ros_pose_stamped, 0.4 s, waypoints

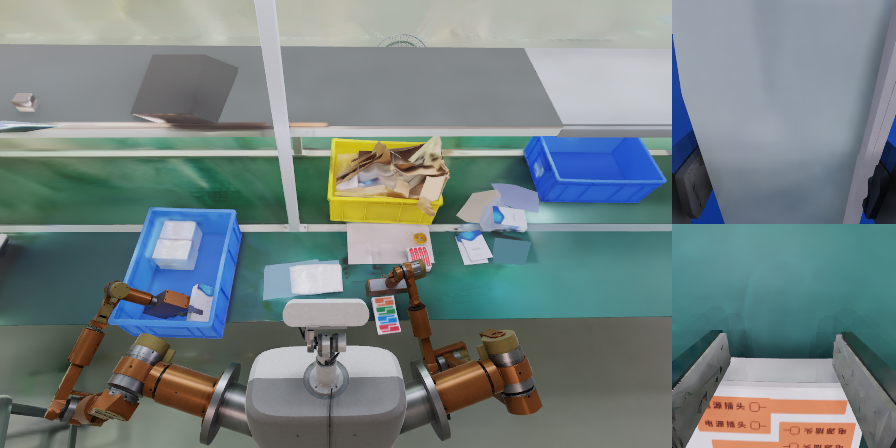R 401 -223 37, 18 2 -98, 9 -100 0, 43. L 308 464 82, -2 -70 -71, -1 -71 70, 40. Camera -162 -3 1380, 55 -3 -84, -2 -100 2
right_pose: {position: {x: 0.4005, y: -0.2231, z: 0.0365}, orientation: {x: -0.995, y: -0.046, z: -0.092, w: 0.005}}
right_gripper: {position: 0.0428}
left_pose: {position: {x: 0.3075, y: 0.4645, z: 0.0820}, orientation: {x: 0.926, y: -0.008, z: -0.010, w: 0.378}}
left_gripper: {position: 0.0402}

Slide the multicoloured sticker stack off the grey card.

right_pose: {position: {x: 0.4174, y: -0.2302, z: 0.0529}, orientation: {x: -0.995, y: -0.044, z: -0.089, w: 0.004}}
right_gripper: {position: 0.0418}
left_pose: {position: {x: 0.3079, y: 0.4642, z: 0.0799}, orientation: {x: 0.925, y: -0.010, z: -0.006, w: 0.379}}
left_gripper: {position: 0.0837}
